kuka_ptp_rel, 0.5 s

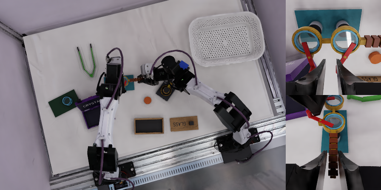R joints 32 121 76 19 -46 -17, 397 75 98, 16 94 -32, 98 -17 -3, 15. L joints -19 111 91 -52 -2 -8, 386 177 101, 31 -9 -95, -18 -98 3, 18. Camera 219 108 1322, 8 -2 -100, -26 -97 0

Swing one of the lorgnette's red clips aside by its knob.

R: PTP_REL {A1 0.10, A2 0.03, A3 -0.08, A4 0.22, A5 0.06, A6 0.05}
R: GRIP(0.0)
L: PTP_REL {A1 0.06, A2 -0.10, A3 -0.18, A4 0.19, A5 0.24, A6 -0.03}
L: GRIP(13.4)
